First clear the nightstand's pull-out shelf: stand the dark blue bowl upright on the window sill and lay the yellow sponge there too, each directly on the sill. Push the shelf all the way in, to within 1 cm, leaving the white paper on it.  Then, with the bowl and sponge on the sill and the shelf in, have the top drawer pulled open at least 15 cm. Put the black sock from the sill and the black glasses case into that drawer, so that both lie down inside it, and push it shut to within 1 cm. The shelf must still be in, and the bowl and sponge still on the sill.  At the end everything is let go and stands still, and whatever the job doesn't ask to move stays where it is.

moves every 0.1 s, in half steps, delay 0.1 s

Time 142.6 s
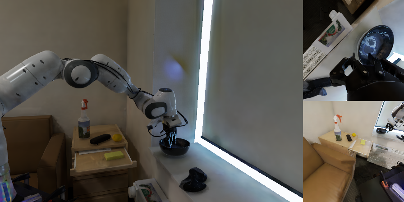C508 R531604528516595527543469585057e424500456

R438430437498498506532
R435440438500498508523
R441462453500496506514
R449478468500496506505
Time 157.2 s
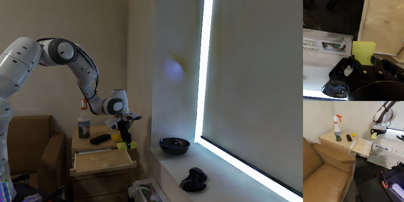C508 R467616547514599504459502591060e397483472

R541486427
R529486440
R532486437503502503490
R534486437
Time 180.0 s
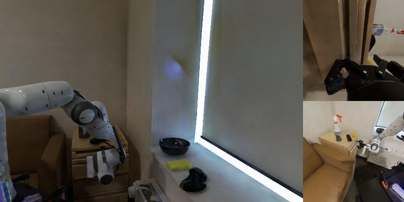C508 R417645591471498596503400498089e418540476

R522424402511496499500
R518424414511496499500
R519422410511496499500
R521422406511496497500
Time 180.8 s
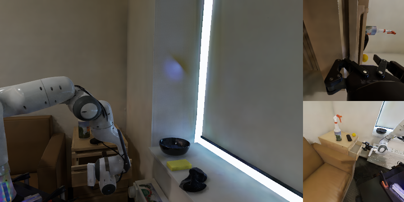C508 R424645569471498596503400499089e426534468

R519422410513496498500
R521422406513496500500
R515422417513498500500
R517420411513498500500
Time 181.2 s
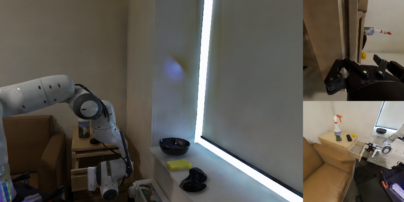C508 R428645557470498595503400499089e428532463

R519420405513498498500
R512420426513496498500
R510428432513496498500
R508434440513496498500
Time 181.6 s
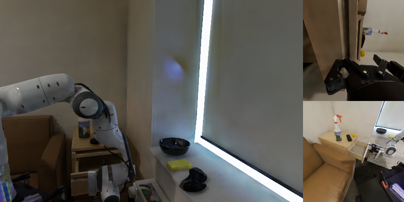C508 R432645547470498596503400499089e431531459

R504450453513498498500
R502466461513498498500
R499482468511498497500
R498498472511498499500
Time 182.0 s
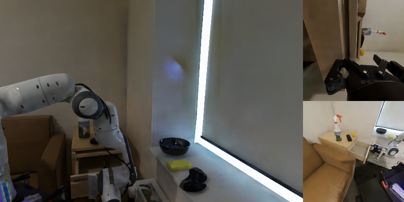C508 R433645543470497595503400498089e432531457

R499512470511498499500
R497524468509498499500
R500520460507496498500
R499512456505496497500
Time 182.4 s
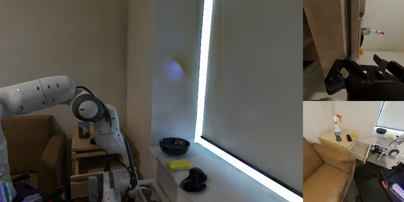C508 R434648539471495596504400496089e433534455

R499488456506496495500
R500470458506496495500
R494444471504496495500
R489422480502496494500
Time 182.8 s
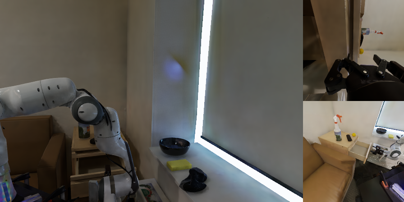C508 R437647535471493595504400494089e433534453

R481418492492496493500
R474420496484496491500
R470432503472496489500
R465448510460496486500
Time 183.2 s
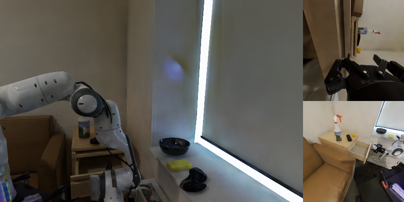C508 R438639535471495595502400496089e433526453

R464454516454498486500
R461456517450498485500
R460460513454498486500
R463464505458498487500
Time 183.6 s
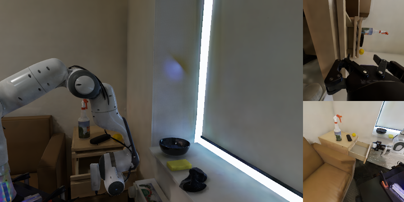C508 R437633540470517594494401516089e427509458

R467470498462500488500
R471478493463502491500
R473482492463502491500
R473484494464500489500
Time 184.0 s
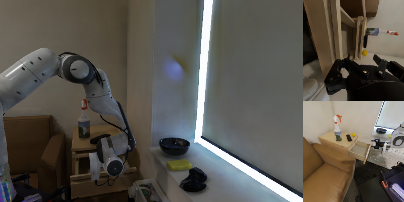C508 R435630543471532590490405531089e419497462

R472486496464500489500
R472486496464500489500
R472488496466500489500
R472488496466500489500
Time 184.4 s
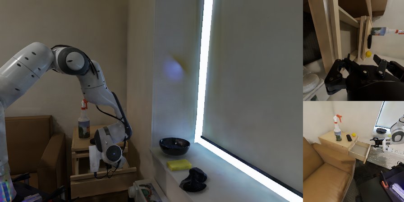C508 R434629546472546584486411544089e412490464

R473490498460500488500
R474492503455500484500
R473490506449498482500
R473488506449498482500
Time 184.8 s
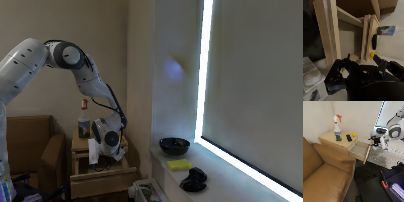C508 R432628549476562575483421559089e404485467

R479488502457496485500
R486490498463496484500
R494496492467496486500
R500498487469498486500
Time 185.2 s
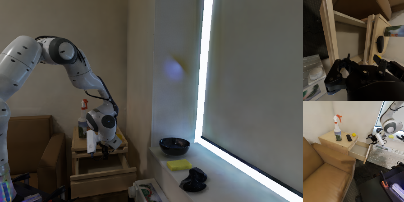C508 R429626553479574564479433571089e396481471

R502500488473498487500
R501498490473496485500
R500496492471496485500
R504496489477496487500
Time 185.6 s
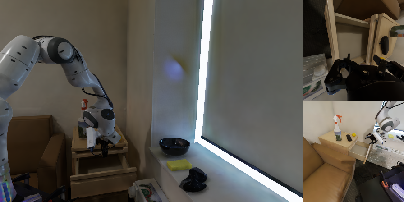C508 R428626555481582553477443579089e392481473

R504494487485498489500
R508494481490498491500
R511496476492498491500
R514496475494496492500
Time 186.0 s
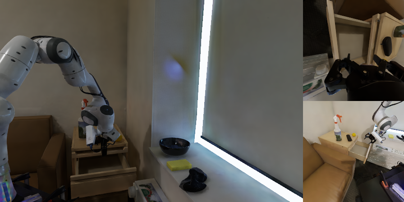C508 R427626556482585550477447582089e390481474

R511496476494496492500
R504496480495496494500
R499496483
R495496488
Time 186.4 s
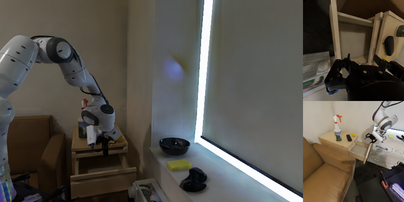C508 R429626554484587548474450582089e390480474

R494496492
R497498497
hold
hold
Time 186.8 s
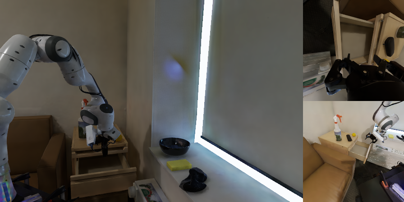C508 R428625553484587547473450583089e390479473

hold
hold
hold
hold
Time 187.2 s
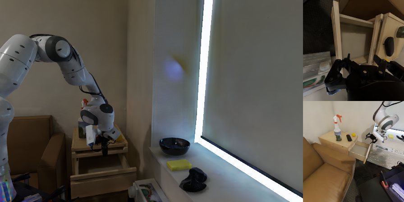C508 R428625553484587547473450582089e390479473

R500502506e499502504
R499500516499496498500e498506508
R498500535499492496500e493512515
R497498558498486493500e490520526
R494498580497482491500e484528537
R490502600493478489500e479538548
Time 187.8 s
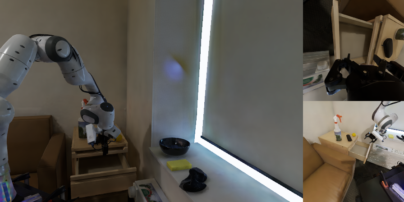C508 R427623557483587546467451581089e389480474

R486508613490474486500e474550559
R483512622489470482500e469558566
R479514630487468479500e464564570
R473514634487468475500e459570571
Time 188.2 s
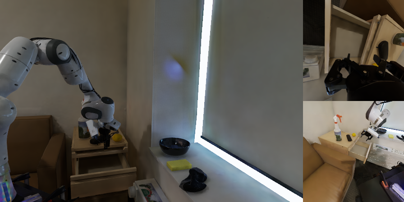C508 R424621573485591539451459577089e385484480

R469514635485468473500e455572570
R463512633486468471500e452574567
R460510630487468469500e449576564
R457508625488470465500e446576561
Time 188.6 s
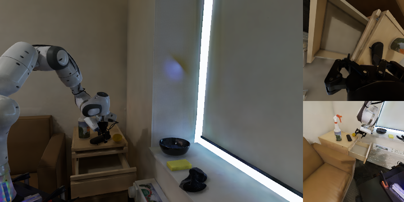C508 R417619591493594532434472569089e379490487

R455504618488472463500e446574554
R456502610490474464500e445572550
R457502600492478464500e447568544
R462500589494480467500e453564538
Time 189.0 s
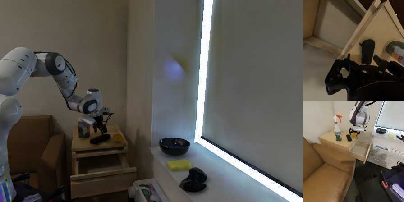C508 R409617607506595530421486560089e372497492

R467502574494484471500e458558533
R476504557495488475500e465552527
R488506540493492481500e475542521
R499510525493496488500e483534516
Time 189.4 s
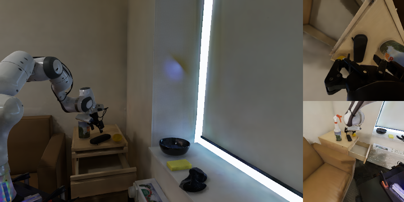C508 R403615616515594531416496554089e367501495

R504512514494498492500
R508512507494498494500
R505514504493500496500
R503514503493500496500
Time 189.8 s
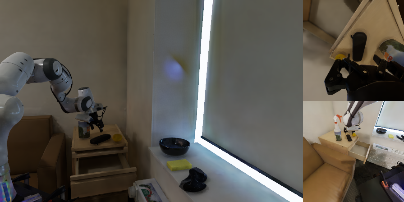C508 R403615618517593531416497554089e366503496

R501514502493500496500
R501512504495498496500
R498508506
R499504504
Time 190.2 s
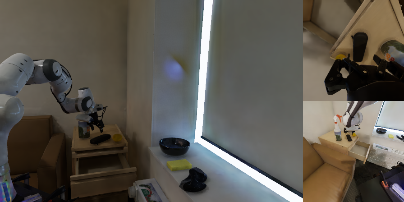C508 R403616618518594529415500553089e366504497

hold
hold
hold
hold
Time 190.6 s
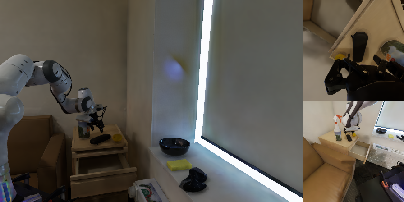C508 R404617619519594529415501553089e365506497

hold
R497498497
R497498497
R497498497
R497500497
R497500497
R499498498
R497500497
R497500497
R499500498
R499500498
R499500498
R499500498
R505524504
R513548512
R517568520
R522582530
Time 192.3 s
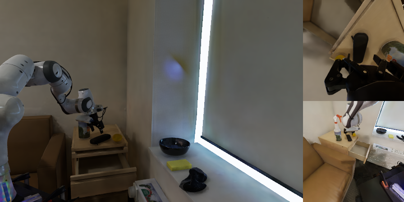C508 R404620617518594527416500554089e366508498

R522580538
R520574544
R516560543504496499500
R514548542504496499500
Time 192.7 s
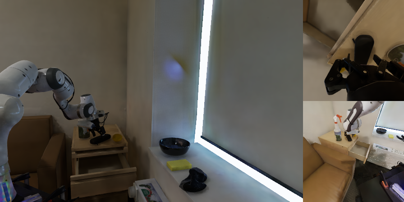C508 R406630619518595527416501554089e368516500

R510532536504496499460
R508520530502496499460
R505512525502496499460
R504508520502496499460
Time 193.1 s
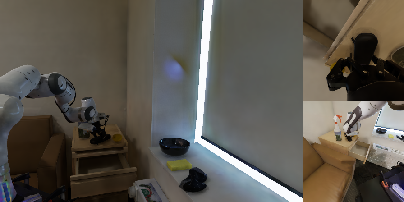C508 R407633621518594528416500554067e369521501

R505508518502496499460
R506508514502496499460
R504508514502498499460
R503508511502498501460
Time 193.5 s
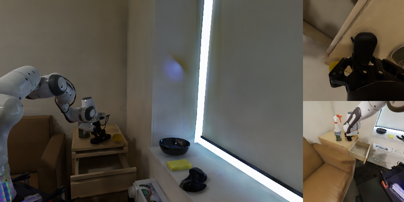C508 R407633623518594529415500553061e369522501

R502508507
R501508504
R500508500
R498508499
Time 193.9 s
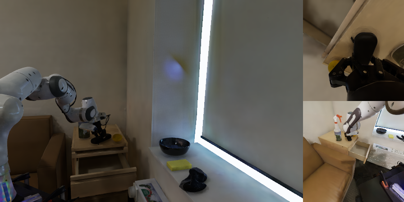C508 R408633624518594529415500552061e370524501

R499482496
R500456492
R502424486
R504394480
R502384473
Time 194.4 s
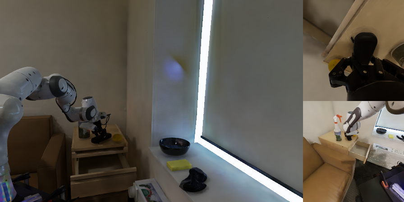C508 R408631625518594530415499552061e370522501

R500388465
R497418463
R495446463
R492468466
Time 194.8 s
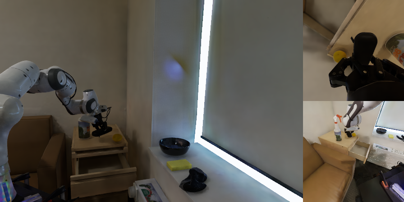C508 R409618624517594531415499552061e370514499

R490480470
R491480474
R492476477
R492476479
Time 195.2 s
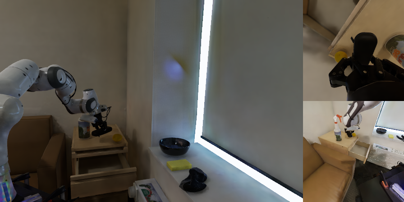C508 R409618623517594530415499552061e369511499

R496484480
R498496479
R501510482
R506516487
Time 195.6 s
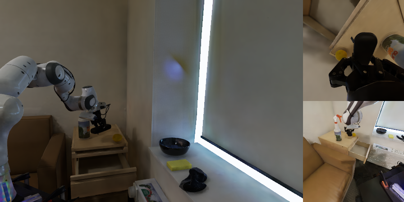C508 R408613622517594530415499552061e369508498

R506514495
R507508504
R506502508
R505500510
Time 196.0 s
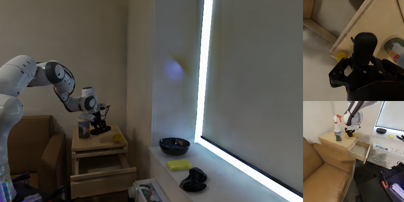C508 R408615619517594528415499552061e369507497

R503500509
R501502509
R502504507
R502504507
R502504507
R502502507
R503502505
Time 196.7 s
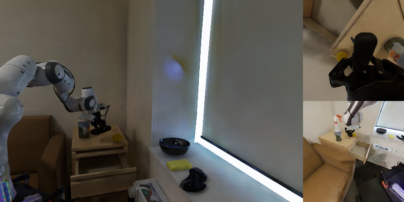C508 R408615620517594529415500552061e369507497

R503500505
hold
hold
hold
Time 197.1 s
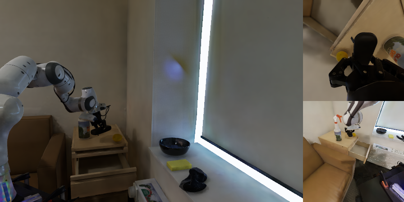C508 R408615621518594529414500552061e369508498

hold
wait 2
R502502467501512502490
R502502438505520504490
R501502435505520504490
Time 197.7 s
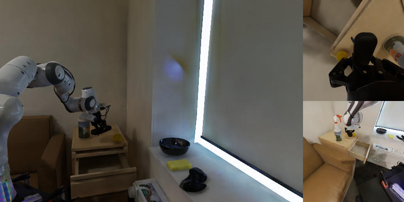C508 R409616620518594530416499554061e368507497

R496500411504524507490
R492496395505528510490
R490494384507532511490
R489500373509536513490
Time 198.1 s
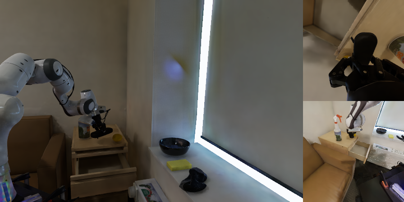C508 R412619611521593531423496563061e367502496

R486506368509536513490
R485508378509532513490
R485516380507532512490
R486522383509532511490
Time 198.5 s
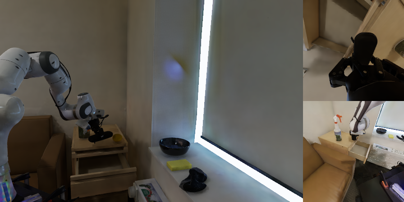C508 R412622598522592532433490574061e365495493

R487518398507528511490
R489528400508528509490
R490534403507528511490
R488530417506524508490
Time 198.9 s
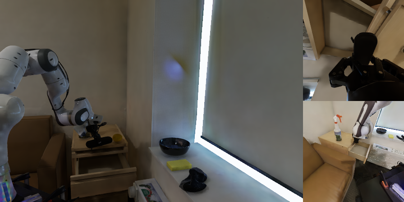C508 R413628586523592532443486581061e364493492

R487538419506522508490
R488544423508524509490
R492556431508524509490
R499566437508522509490
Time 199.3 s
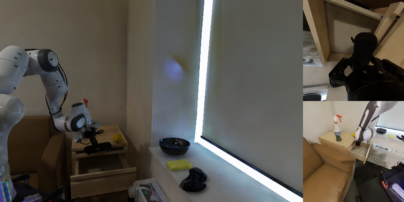C508 R412635577524591532452482586061e365495492

R506574452506520508490
R511578464506518506490
R514580481505516506490
R515582498505512504490
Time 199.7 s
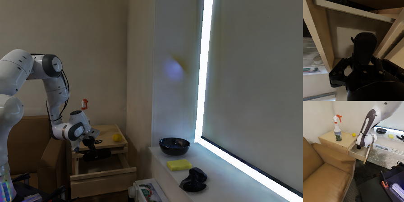C508 R413646570524592532458480589061e368501495

R518588516505510504490
R520592529505508504490
R519574527505508504490
R522576532506506502490
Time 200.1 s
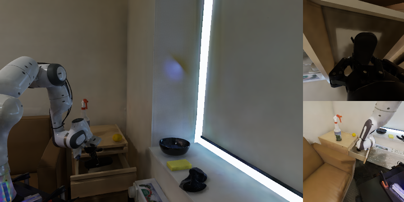C508 R416658572524592531460480589061e371511498

R521580534506506502490
R519576533506506502490
R519578533503506503490
R520578531503506503490
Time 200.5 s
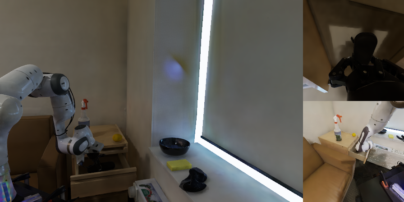C508 R418669576525591533460479589061e373523501

R516568528503506505490
R516558524501506504490
R510540516501504504518
R505524510501504504518
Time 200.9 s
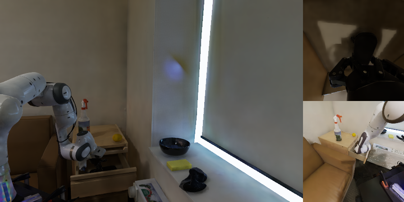C508 R421677580525591534460478589061e374532501

R503512503499504504518
R501508498498506506512
R500506494498506506500
R500506492496506505500
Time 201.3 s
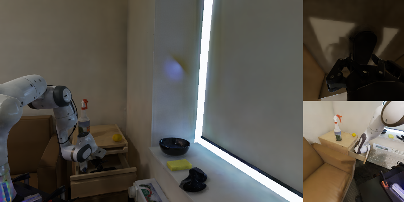C508 R421678581525590535460477589080e375535501

R499506491498504506500
R497504495
R497502497
hold
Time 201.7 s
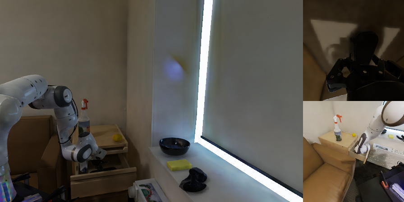C508 R421679580524591533462477590080e375535501

hold
hold
R492470491
R485444481
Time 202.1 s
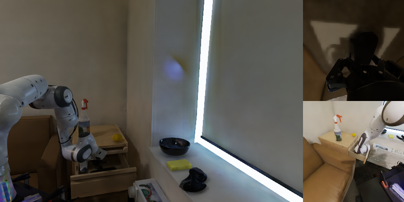C508 R421679580524591533463477590080e376533501

R475406465
R468372448
R462354438
R457350428
